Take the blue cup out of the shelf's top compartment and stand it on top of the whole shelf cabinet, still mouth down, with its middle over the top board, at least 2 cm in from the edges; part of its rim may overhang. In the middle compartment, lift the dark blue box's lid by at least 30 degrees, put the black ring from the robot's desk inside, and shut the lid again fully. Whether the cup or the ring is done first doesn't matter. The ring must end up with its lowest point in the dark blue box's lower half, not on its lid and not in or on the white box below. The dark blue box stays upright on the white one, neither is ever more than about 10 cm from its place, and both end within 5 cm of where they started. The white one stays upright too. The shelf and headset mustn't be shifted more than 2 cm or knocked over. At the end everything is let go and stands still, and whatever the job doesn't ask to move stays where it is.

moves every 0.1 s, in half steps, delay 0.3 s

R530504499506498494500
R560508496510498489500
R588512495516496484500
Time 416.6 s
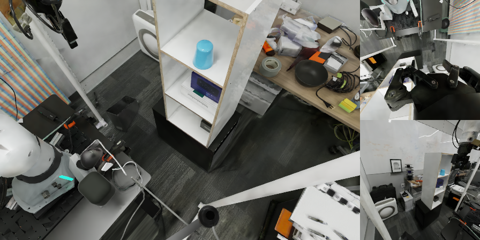C563 R415624381496600503434495575088e363551272

R576510491513496487500
R581510488513496485500
R586510488516496482500
R599510488518494478500
R576508485514496482500
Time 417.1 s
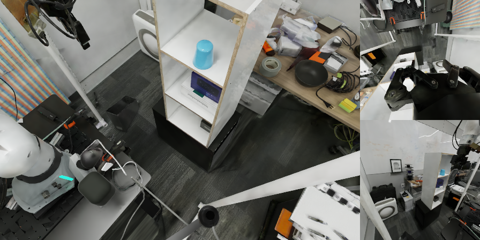C563 R425626381501600509433494574088e363550272

R578508485514494482500
R582508487517494480500
R595508485518494478500
R574508484514496483500
R576508485514496483500
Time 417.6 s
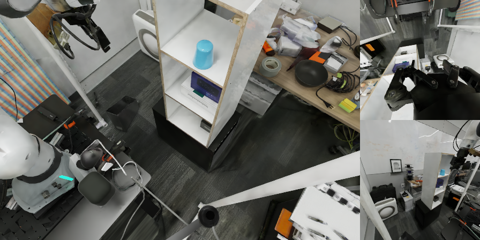C563 R440628381511598518431494572088e363550273

R583508489514494482500
R596510489516494478500
R580512488512496483500
R581514488511496485500
R587512490512494483500
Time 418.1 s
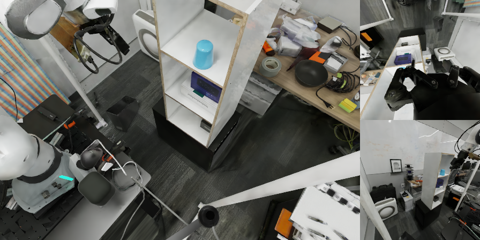C563 R454629380520594529429494570088e363550273

R600512490513494479500
R579512490509496484500
R581514490510496482500
R587512492512494481500
R597512491515494480500
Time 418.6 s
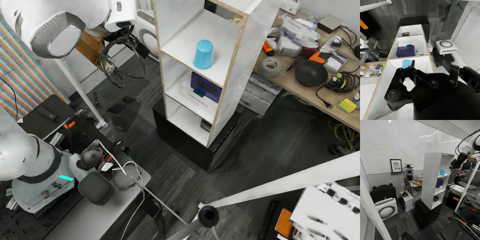C563 R469631379528588538427494568088e368548275

R575512495511494485500
R573514501513494485500
R578510506514494483500
R586508507516494482500
R574508505513494487500
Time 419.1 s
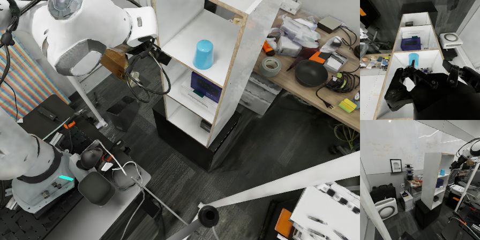C563 R485633376537582545425497566088e377545278

R572506506510496489500
R567500507510496489500
R563496508508496488500
R554496507507496490500
R547496505507496490500
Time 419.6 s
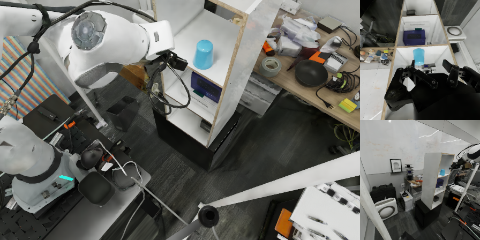C563 R497636376542574552424498564088e389544278

R541494505505498491500
R534494505505498491500
R532494504504498493500
R532494504504498493500
R532494504504498493500
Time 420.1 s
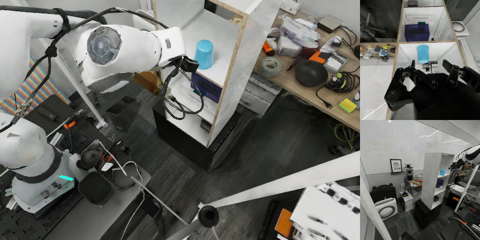C563 R504637376544570556422499563088e398545277

R526492504504500493500
R520492504
R513490504
R512490502
R512490502
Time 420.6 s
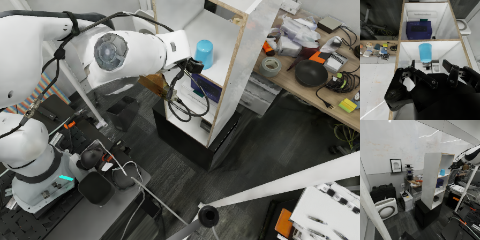C563 R508637376546568557422499563088e403546276

R512490502
R510492503
R508494502
R504498501
hold
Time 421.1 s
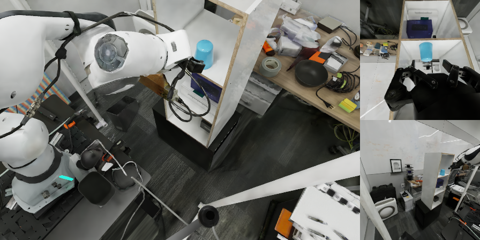C563 R509637376547567558422500563088e404546276

hold
hold
hold
R509514524499504502500
R520528549499508502500
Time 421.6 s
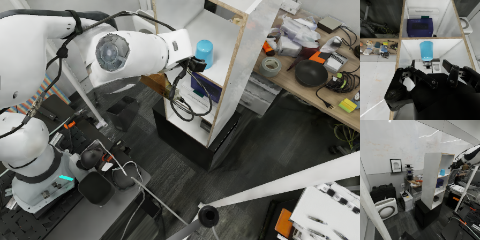C563 R510636376547566558422500563088e405546277

R531540567498510499500
R540546578496512499500
R544546571496514499500
R545538561496514499500
R538522539498510499500
R535516528498508499500
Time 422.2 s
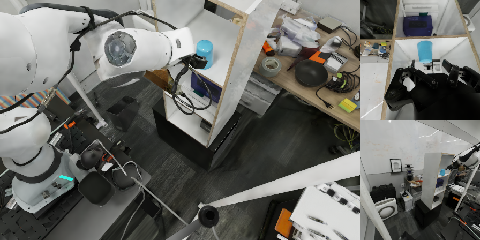C563 R512642385548566558424499565088e414546284

R531514521500508500500
R530516518502506501500
R520510515502506501500
R517506514
R515504513
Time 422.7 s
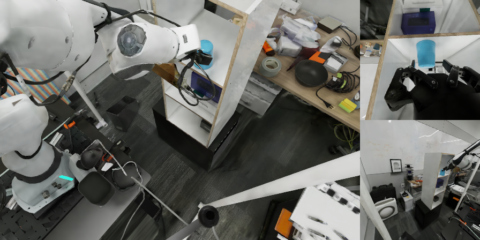C563 R518649393550567554426501567088e422547297

R515506513
R514506515
R514506515
R514506515
R511502512
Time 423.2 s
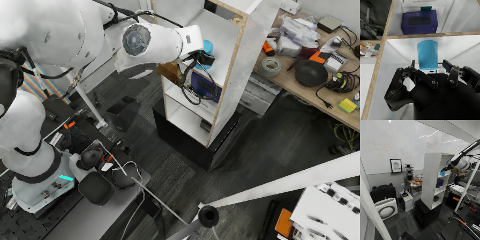C563 R520651394551568553427502568088e425548300

R509500511
R508498509
R506498506
R506498506
R506498506
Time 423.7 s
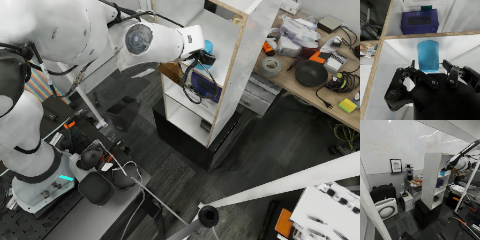C563 R521653396551568553427502569088e427549303

R504498506
R504498506
R501498504
R501498503
hold
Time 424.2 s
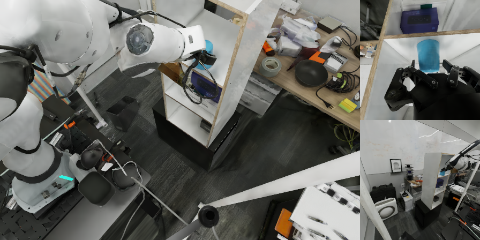C563 R522653396551567553428501569088e428550302

hold
hold
hold
R498500499500498500460
R498500499500498500460
R498500499500500500460
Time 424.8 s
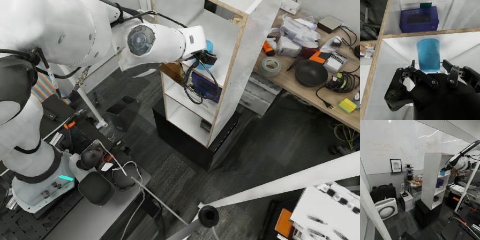C563 R522653397551567554428500569088e428550302

R498500499500500500460
R498500499500500500460
R498500499500500500460
R498500499500500500460
hold
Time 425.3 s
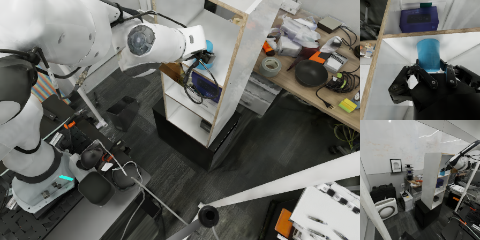C563 R522652397551567554427500569066e428550301

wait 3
R492482487
R484466478
R470456457
R457460438
R460482443494502504490
R458498442492502506490
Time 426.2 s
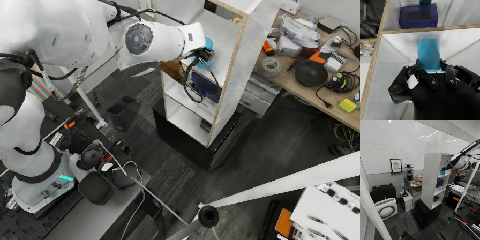C563 R522648397552565556427500568066e426549299

R449500442493502508490
R441492435493502508490
R439488430493502508490
R435472427495502509490
R431454427499502510490
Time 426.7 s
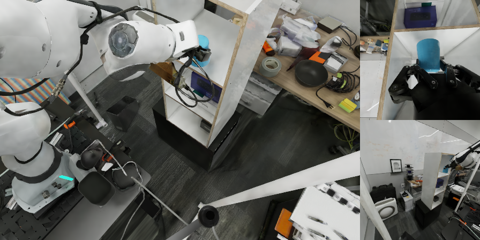C563 R516639387553563556427501568066e414545289

R437426440501500511490
R443404450501500511490
R454386466501498511490
R462376479500500513490
R472372489500500513490
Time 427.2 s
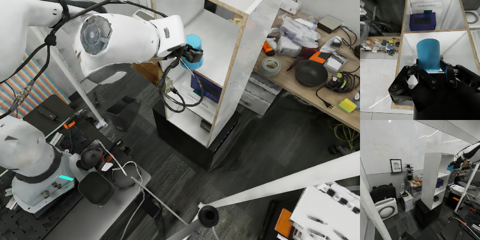C563 R509626376555564554428504569066e394543282

R481372494498502512490
R487374496498502514490
R492378498498504514490
R497382501497504516490
R501386504497504516490
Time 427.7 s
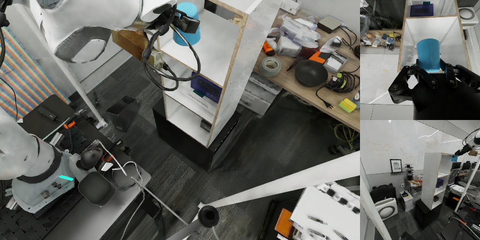C563 R505597373554563556426504567066e375546275

R512414521497504516490
R524438535495504515490
R545484556495504515490
R561520577495504515490
R556540573495504515490
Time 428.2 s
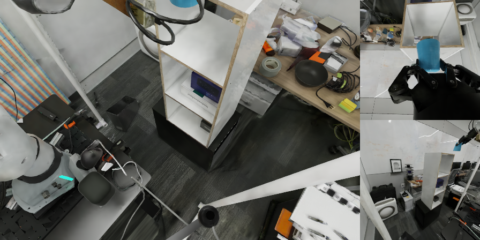C563 R504568373554562557426503567066e371547275

R562550583495502515490
R563546590498502514490
R554540580500502513490
R553540578502504513490
R550542573502504513490
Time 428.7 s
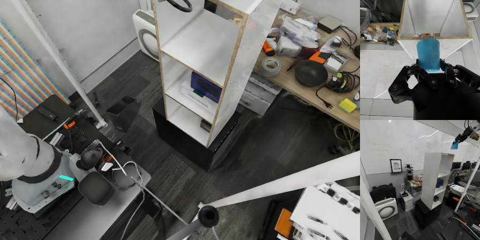C563 R511566381554564554426505568066e378543283

R546540567504502514490
R535538555505502512490
R529542547503502511490
R523546541503502511490
R520548536503502511490
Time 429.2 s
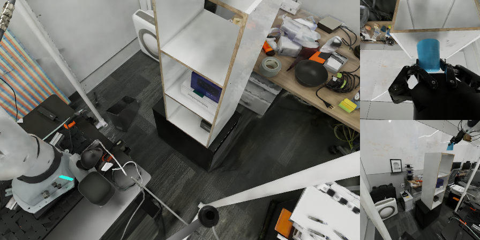C563 R519568391554565554427505568066e387541292

R517546533503502511490
R512548527503502511490
R509548524503500511490
R506550521503500511490
R504554520503500511490
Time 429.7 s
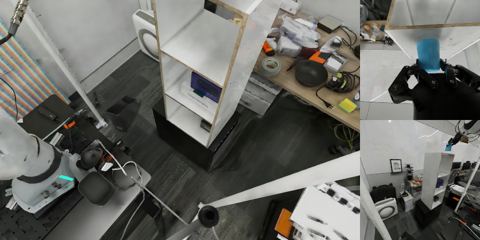C563 R522570395554565554427505568066e390540295

R503552518503500511490
R501550517501500511490
R499546516501500511490
R499544516501500511490
R498542514501500509490
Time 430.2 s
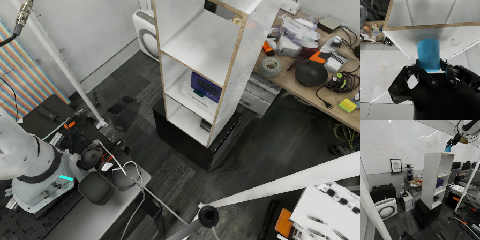C563 R523572396554565554427504569066e391540296

R497542516501500509490
R498538514501500509490
R501526509502500507490
R501512504
hold
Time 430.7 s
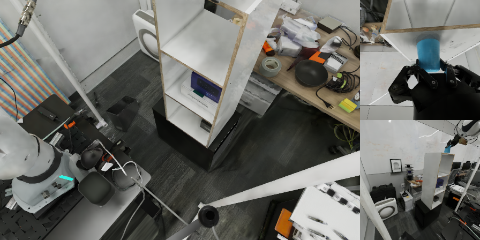C563 R523575397553566554427502569066e392540297

hold
hold
R499500497498498499523
R499500497498498499523
R499500497498498499523
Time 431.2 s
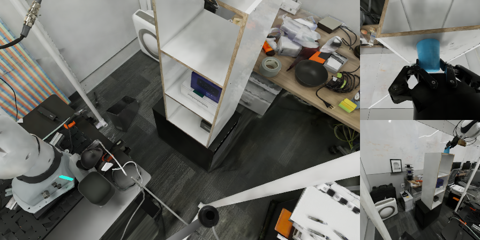C563 R523578398551566554428500569066e393540298

R498500499500500500515
R498500499500500500505
hold
hold
hold
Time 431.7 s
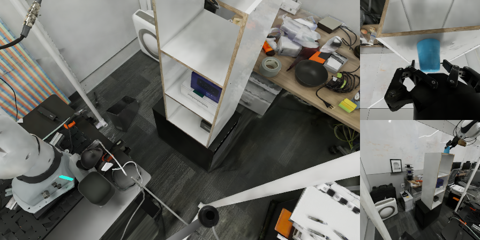C563 R523578398551566554427500569089e392540297

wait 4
R478486478
R457472457
R437462435
R424458417499500504500
R424492404502504513500
R429526399503510524500
R440586399508516540500
R452628401514520555500
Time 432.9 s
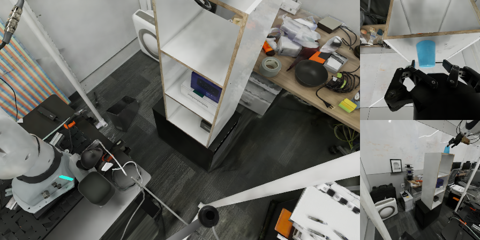C563 R516573392550566556426498568089e387541291

R453658411518524567500
R452670421522528574500
R444670440524532581500
R437666454525536584500
R436660471527540586487
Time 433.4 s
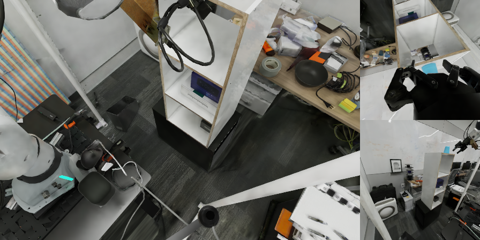C563 R506591374533575557436473572089e381543281

R438658482526542588487
R446652497527546591460
R453646508527548591460
R469636519526550590460
R479628527526552590460
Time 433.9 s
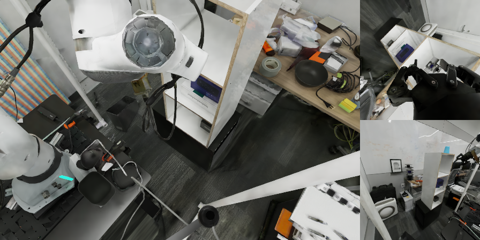C563 R493623366504573568477435572075e385544280

R497622535526554588460
R512620540525556586460
R533620542524558583469
R547622543522558581479
R564626542523560579489
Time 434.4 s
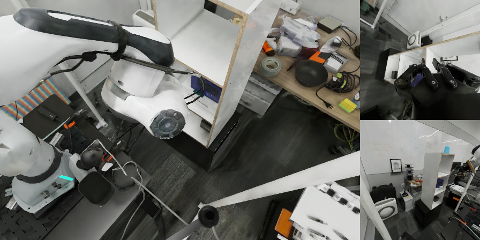C563 R485646372490553585538424552027e399542290

R579632540524562577500
R596638533524564575500
R605642527527566574500
R613648513530570569500
R617650502531574567500
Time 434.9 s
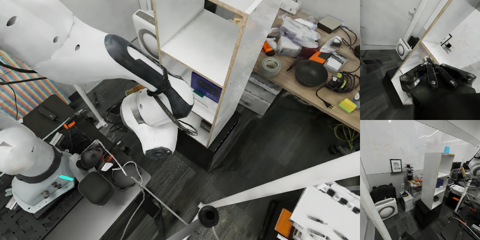C563 R491664381507530595584446511001e417547319

R619654484533578561500
R617656470534582557500
R586612475526556542500
R551572485518532529500
R532532493513512517500
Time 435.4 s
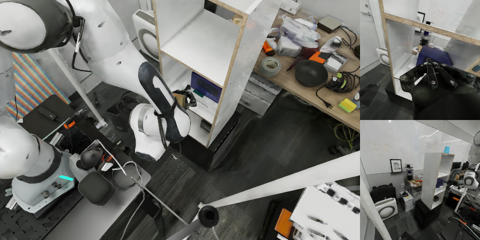C563 R511689383544522587589482459001e434564340

R524508497511506512500
R517502499510504509500
R511504499510504509500
R506506500506502508500
R503506499503502505500
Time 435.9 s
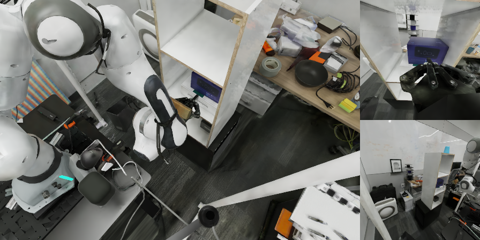C563 R518700380557522579582495443001e440574345

R500506500
R497506501
R499506502
hold
hold
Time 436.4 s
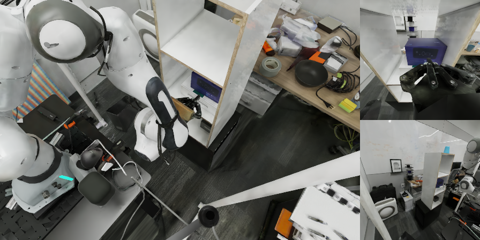C563 R520700380558521579581500441001e441574344

hold
hold
hold
R518502523495500503500
R535502547492500506500
R536500552492500506500
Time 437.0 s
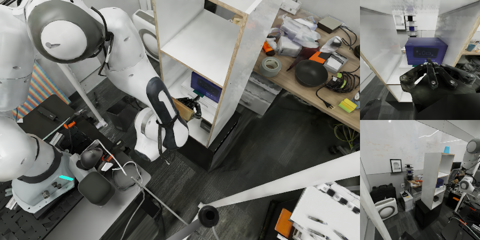C563 R520700380557521579581500441001e442574344

R541496562492500506500
R540496563491500508500
R535494555494500506500e495498503
R529492547e498498499
R519488531
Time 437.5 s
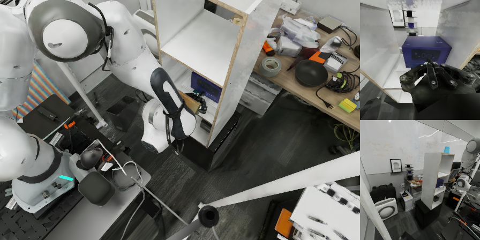C563 R526701387557527578581500441001e441575345

R515484518
R511476506
R506470502
R503460503
R501452503
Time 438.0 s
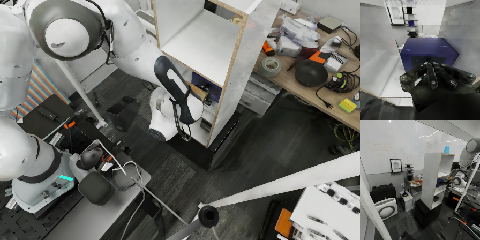C563 R530701394556530578581500442001e440574346

R500446506505500497500e490464467
R499442508508500494500e492466466
R499436510519498487500
R499432508526498479500
R501428511535498471500
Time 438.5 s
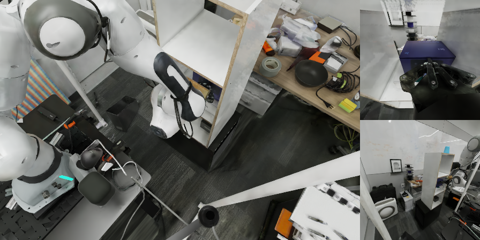C563 R532696395557529577581500441001e440573345

R501430511538500466500
R504438514538502466500
R505446516538502466500e547540477
R503466511525502474500e538532479
R505480504514502482500
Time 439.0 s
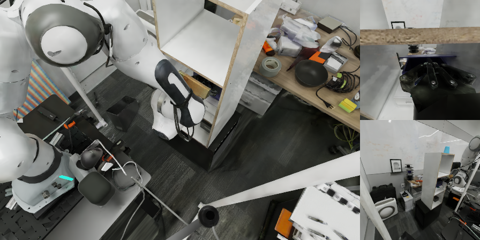C563 R535684399558507581581502442001e442573341

R507488498506502487500
R502488501503500490500
R497490503502500492500
R495492503502500492500
R496496501502500494500
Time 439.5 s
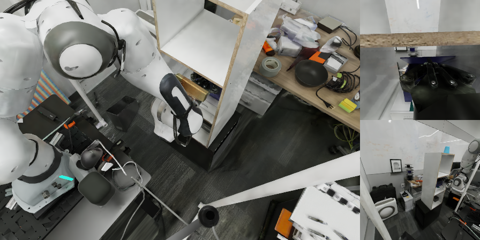C563 R536680400559491580581502441001e447577339

R497500497
R499500496
R499500497
hold
hold
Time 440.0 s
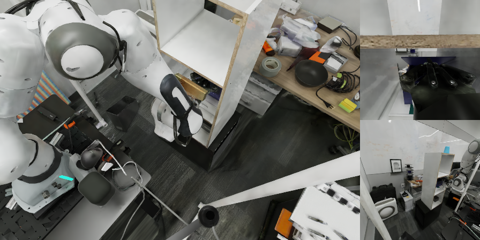C563 R535679401558488581581500441001e448577339

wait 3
R483518480
R468536462
R446546434492500504500
R430550412487500508500e508484461
R409538416482492511500e498464455
R397520427480484510500
R376496481482464505500
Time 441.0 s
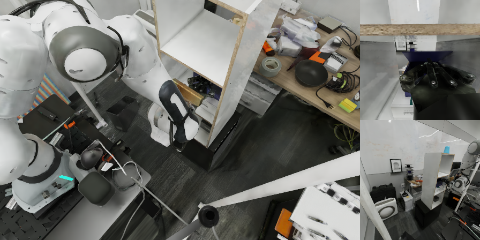C563 R531684396559490580580500440001e449578338

R360480529482448498500
R344474561483432494500
R334478572482424490500
R325484561479416487500
R320488545478414484500
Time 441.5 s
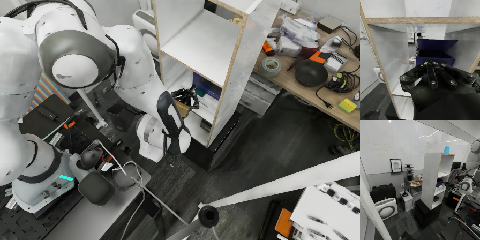C563 R512690389545501589589497455001e449575333

R320492518476410482500
R325496496477410480500
R332500467476406476500e461464502
R339504446475404473500e460462502
R358510419474404469500
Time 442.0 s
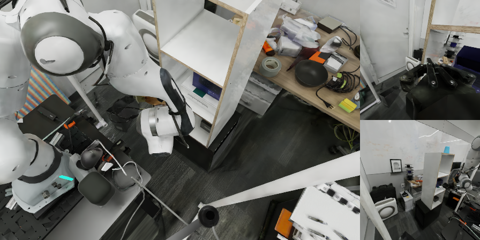C563 R478689400493509599599487508001e443570336

R375512399475404467500
R400512380476404465500
R418514364476402463500
R449514351479402462500
R471516343479402460500
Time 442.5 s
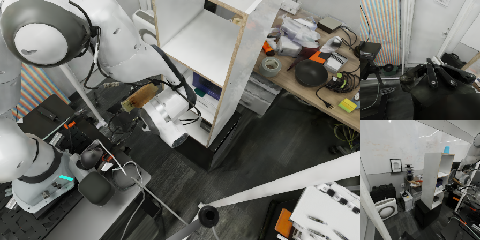C563 R448690388440524576573477565001e438566337

R504516337481402460500
R526516336481402460500
R557516338483402461500
R578516342485402462500e468480500
R605516351487404462500e473486504
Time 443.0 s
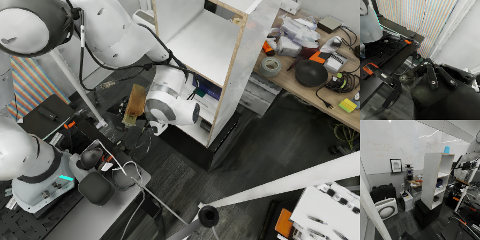C563 R437694360414545524515476596001e433562338

R623514361487404462500
R643512376486404464500
R653510390486404466500
R617504431491432476500
R575500463495460484500
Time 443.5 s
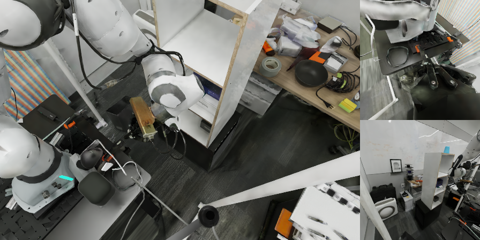C563 R450698330428561468452488587001e429560340

R543498483497482491500
R532498487498490493500
R529498488498492493500
R528498490498492493500
R523496495498494493500
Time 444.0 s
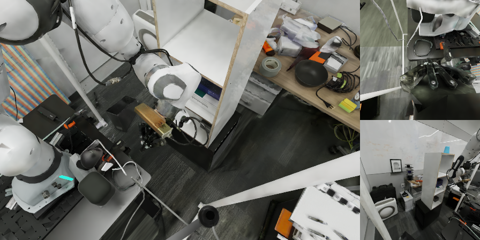C563 R463699320447566446426497568001e427560342

R513498498
R506498500
hold
hold
hold
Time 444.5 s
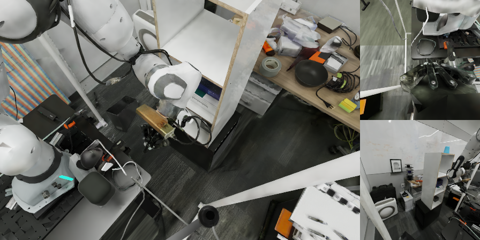C563 R467699319451567444424499565001e426560342

hold
R490508491497506501540
R483518482494510504540
R473526472494514506540
R466532470493518508540
R461536471493520508540
